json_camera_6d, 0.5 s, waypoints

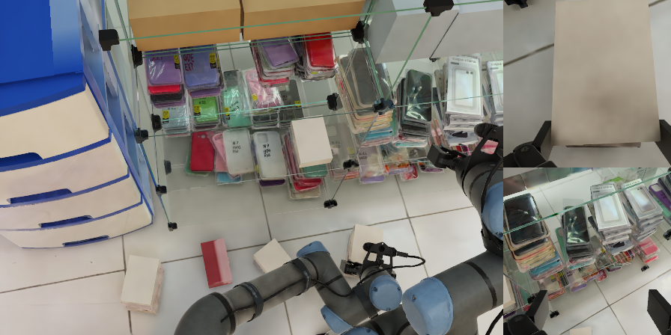R 410 -24 963, 17 -30 94, 95 29 -8, 88. L 329 289 1459, 5 -2 100, 98 20 -5, 88. Camera 1527, 4 -39 -92
{"right": {"position": [0.410, -0.024, 0.963], "rotation": [0.245, -0.911, -0.332, 0.954, 0.287, -0.084], "gripper": 0.088}, "left": {"position": [0.329, 0.289, 1.459], "rotation": [0.202, -0.979, -0.033, 0.978, 0.204, -0.048], "gripper": 0.088}}

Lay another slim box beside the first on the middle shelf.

{"right": {"position": [0.410, -0.024, 0.963], "rotation": [0.246, -0.911, -0.331, 0.954, 0.288, -0.085], "gripper": 0.088}, "left": {"position": [0.334, 0.270, 1.470], "rotation": [0.198, -0.972, -0.124, 0.978, 0.205, -0.047], "gripper": 0.070}}
